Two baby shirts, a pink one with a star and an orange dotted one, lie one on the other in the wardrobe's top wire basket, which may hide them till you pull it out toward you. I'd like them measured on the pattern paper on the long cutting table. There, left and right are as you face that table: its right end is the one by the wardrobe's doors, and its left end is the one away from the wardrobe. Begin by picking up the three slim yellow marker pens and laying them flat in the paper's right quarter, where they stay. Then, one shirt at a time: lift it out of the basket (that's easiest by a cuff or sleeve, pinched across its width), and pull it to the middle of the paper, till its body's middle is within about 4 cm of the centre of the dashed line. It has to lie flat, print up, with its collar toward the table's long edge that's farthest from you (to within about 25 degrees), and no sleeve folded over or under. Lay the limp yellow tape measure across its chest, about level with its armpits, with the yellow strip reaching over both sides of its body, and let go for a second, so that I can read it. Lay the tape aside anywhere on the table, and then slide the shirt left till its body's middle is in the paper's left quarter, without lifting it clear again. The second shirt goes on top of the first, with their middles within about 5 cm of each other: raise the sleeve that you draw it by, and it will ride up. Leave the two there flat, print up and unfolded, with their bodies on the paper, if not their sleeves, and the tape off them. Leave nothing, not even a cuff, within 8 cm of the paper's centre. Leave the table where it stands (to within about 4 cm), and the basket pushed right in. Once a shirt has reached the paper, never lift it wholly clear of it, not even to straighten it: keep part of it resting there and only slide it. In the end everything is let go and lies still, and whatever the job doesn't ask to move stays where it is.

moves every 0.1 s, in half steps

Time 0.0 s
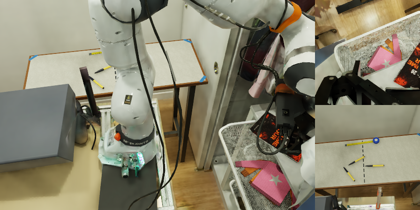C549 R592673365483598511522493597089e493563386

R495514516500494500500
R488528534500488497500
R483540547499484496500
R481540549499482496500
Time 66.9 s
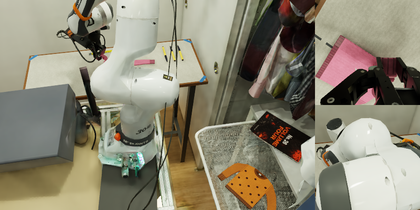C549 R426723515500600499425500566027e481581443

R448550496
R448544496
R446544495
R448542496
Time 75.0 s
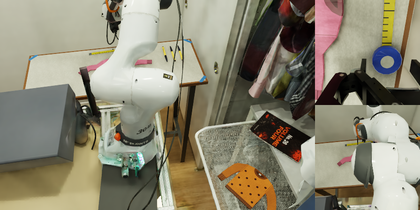C549 R463739563499600500478500597071e487609465

R498510501
R500514500
R500516500
R501514502
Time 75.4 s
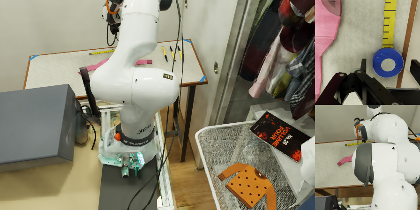C549 R463742563499600499478500597071e487611466

R498512501
R500506503500500500460
R500500500500500500460
R500498500500500500460
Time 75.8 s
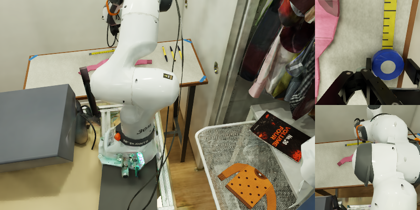C549 R463743563499600500478500597053e487612466

R499498498499500498460
R500498500499500498460
R500498500500500500460
R502500499500500500460
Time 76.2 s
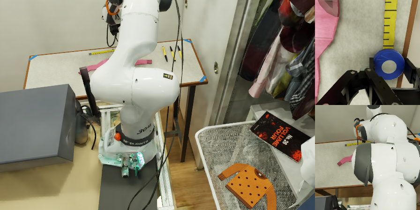C549 R463743563500600499478501598048e486612466

hold
hold
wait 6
R486480498
R474460495
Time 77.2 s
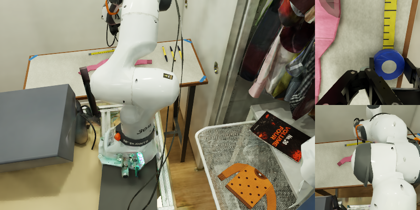C549 R461741563500600499477501597048e486610465

R451430487
R441416484500504500490
R435410483
R437410482
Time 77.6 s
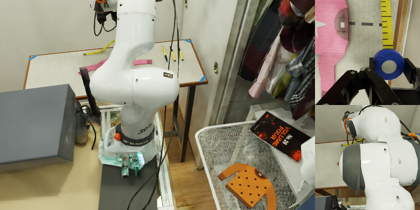C549 R449723560500600500479500598048e481600460

R438412483
R438410483500504500490
R438410483
R438410483
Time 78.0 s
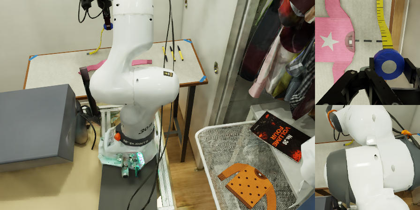C549 R435703557500600500480500598048e477591453

R438412483500504500490
R438412483
R447432469
R458452459
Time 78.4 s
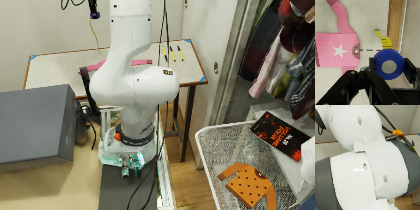C549 R423686551500600500482500598048e474585447

R472480449498504501490
R476490441
R483498436e493464453
R486502433e493464450
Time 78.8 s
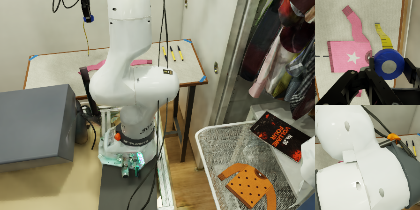C549 R418684538500600499483501599048e473579439

R486506433
R487508435502502499490
R497514438
R505520439501502502490
